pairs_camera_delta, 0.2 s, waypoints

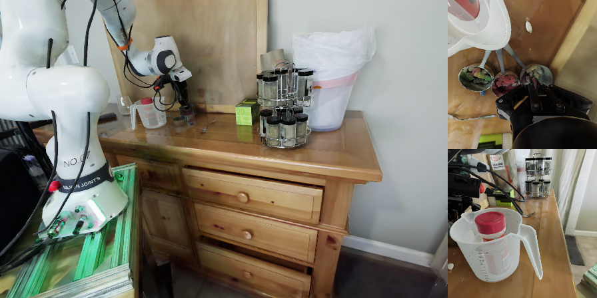R -190 -214 1128, 20 74 65, -1 -66 75, 9. Camera 350, -10 -88 -46

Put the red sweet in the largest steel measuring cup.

position x=+1 y=+0 z=+1 rotation rx=+0.1 ry=+0.0 rz=-0.1 grip=-9
